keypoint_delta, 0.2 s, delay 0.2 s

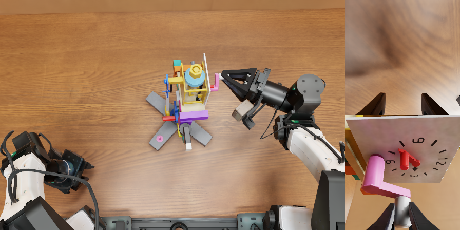R 134 648 335, -91 -1 41, 2 -100 2, 14. L -245 862 133, 40 91 11, 39 -28 88, 36. Camera 913, 0 94 34, 100 0 0

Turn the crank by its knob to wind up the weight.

R501498498498483497497512496 L500500500502499504499501496
